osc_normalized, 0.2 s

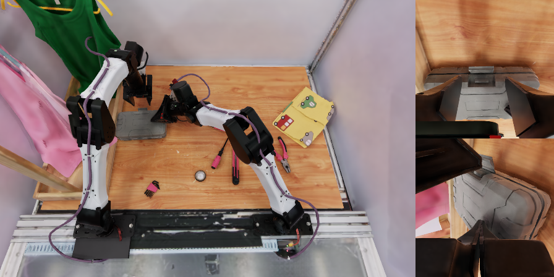R 404 169 62, 27 84 -47, 16 -51 -84, 0. L 479 227 73, 21 2 -98, 6 -100 -1, 62. Camera -101 -30 844, 47 -2 -88, -1 -100 2

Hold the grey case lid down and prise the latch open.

[0.000, 0.000, 0.000, 0.000, 0.000, 0.000, 1.00, 0.000, 0.000, -0.006, 0.000, 0.000, 0.000, -0.42]
